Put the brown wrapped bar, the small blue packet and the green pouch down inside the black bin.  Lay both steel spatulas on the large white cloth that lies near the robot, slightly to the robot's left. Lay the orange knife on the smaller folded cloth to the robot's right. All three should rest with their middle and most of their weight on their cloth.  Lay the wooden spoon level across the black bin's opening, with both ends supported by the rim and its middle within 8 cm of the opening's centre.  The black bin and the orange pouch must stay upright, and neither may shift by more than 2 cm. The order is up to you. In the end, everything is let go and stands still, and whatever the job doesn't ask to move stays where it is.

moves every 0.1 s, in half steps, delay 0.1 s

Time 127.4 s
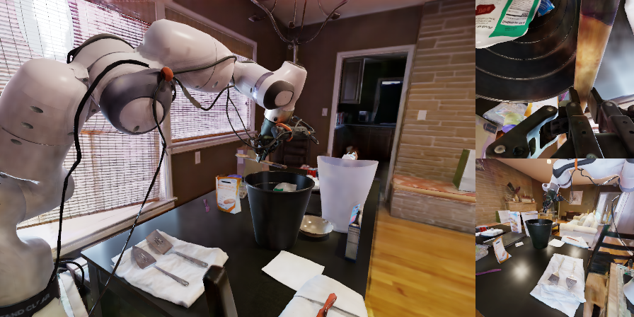C513 R525549465476590537415499447017e454490359

R569528505513482506490
R567550503513482506490
R556552498513484506490
R544554496511486507490
R533546491511490505490
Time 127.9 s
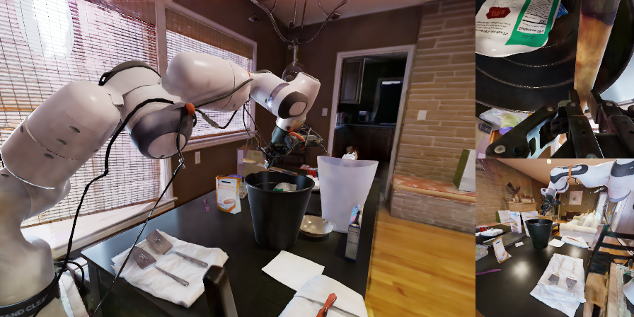C513 R534558468471589537419498441017e461501366

R527538488510492503490
R524530487510492501490
R527524488510494501490
R527520490510494499490
R525518491510496499490
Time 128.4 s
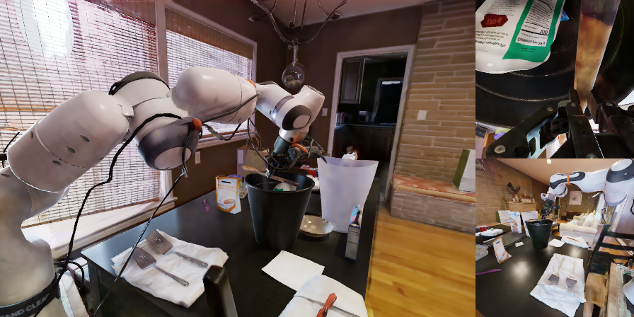C513 R534564468469588536420496440017e464506368

R525518493510496499490
R525518493510496499490
R523520491510496499490
R523514491510496499490
R523510491510496499490
